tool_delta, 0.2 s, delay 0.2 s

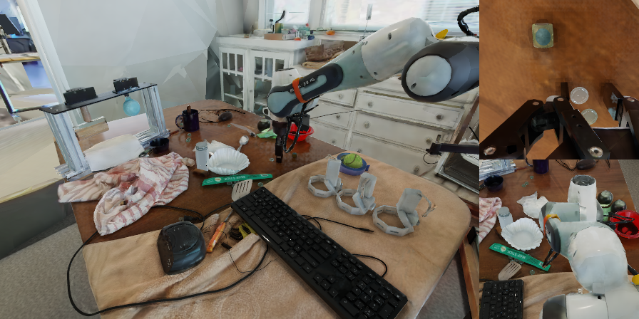R 154 508 865, 1 100 -3, -27 -2 -96, 37. Camera 522, -1 51 86, 100 2 0

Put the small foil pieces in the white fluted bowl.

R495495502502498500463
